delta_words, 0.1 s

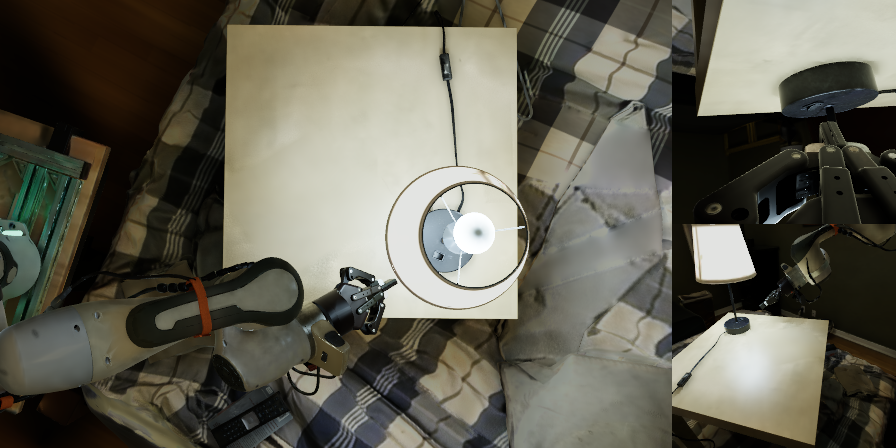R 98 1382 -28, 74 55 38, -36 -16 92, 0. Camera 1895, 0 100 6, 100 0 0

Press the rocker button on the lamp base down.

R right 45 down 6 away 19 tipaway 2 cw 1 tipright 1
